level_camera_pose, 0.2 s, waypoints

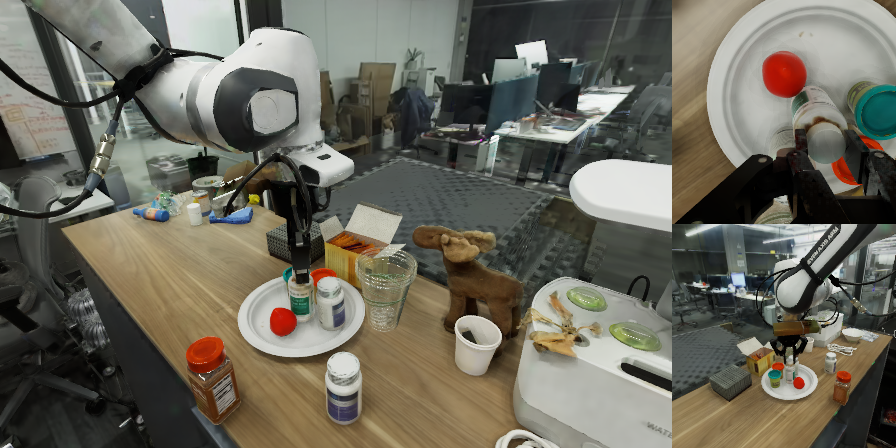R -63 323 473, 0 100 -1, -13 1 99, 27. Camera 423, -1 45 89, 100 2 0
R484581368500600499487501599027

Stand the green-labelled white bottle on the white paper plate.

R485582369500600500487500599000
